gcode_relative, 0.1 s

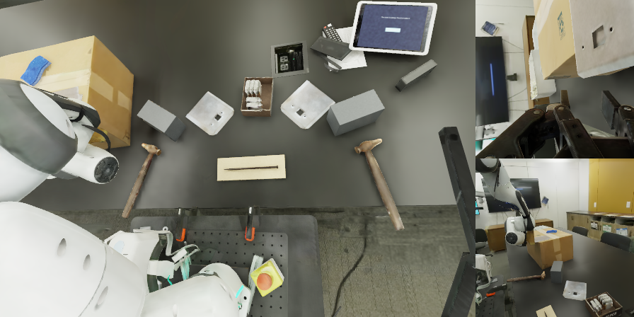R 403 545 306, 33 89 -30, -10 -28 -95, 38. Camera 147 -203 954, 28 20 -94, 3 -98 -20

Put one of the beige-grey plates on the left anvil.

G91 G1 X4.4 Y3.6 Z-7.2 A3.1 B-1.2 C-1.5 S38.0
